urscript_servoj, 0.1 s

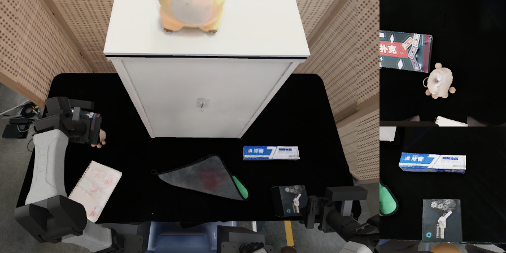R joints -59 73 76 -77 -30 -61, 163 -417 191, 55 7 -83, 11 -99 -1, 74. L joints 21 108 97 -60 4 23, 365 395 123, 33 5 -94, -3 -100 -6, 74. Camera 149 -8 901, 37 1 -93, 7 -100 1
servoj([-1.0244, 1.2748, 1.3189, -1.3481, -0.5295, -1.0605]) # right
rq_move(0) # right
servoj([0.3716, 1.8823, 1.6852, -1.0434, 0.0781, 0.3965]) # left
rq_move(0) # left

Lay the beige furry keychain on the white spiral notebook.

rq_move(1) # right
servoj([0.3537, 1.9085, 1.7084, -1.0078, 0.0521, 0.3968]) # left
